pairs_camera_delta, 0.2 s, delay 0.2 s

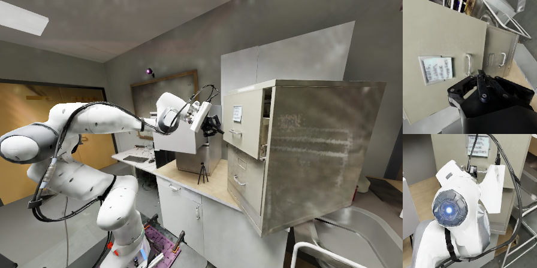R 108 -10 648, 84 44 31, -47 88 5, 0. Camera 686, -4 -97 -23

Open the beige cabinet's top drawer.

position x=+3 y=-5 z=-1 rotation rx=+0.2 ry=+0.1 rz=-0.4 grip=+1
